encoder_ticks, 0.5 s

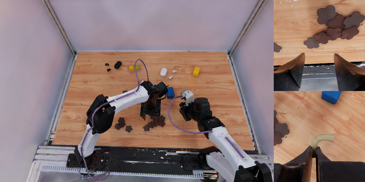R joints 15 53 25 -11 -14 -12, 254 -206 94, 67 42 -61, 54 -84 2, 9. L joints -53 124 104 -67 0 -49, 222 -36 69, 2 -3 -100, -8 -100 3, 52. Camera -144 -19 973, 51 6 -86, 2 -100 -5
2218,2649,2329,1928,1889,1912,9,1444,3464,3228,1289,2047,1495,52

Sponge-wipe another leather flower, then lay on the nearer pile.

2218,2649,2329,1928,1889,1912,0,1431,3499,3206,1331,2055,1529,52
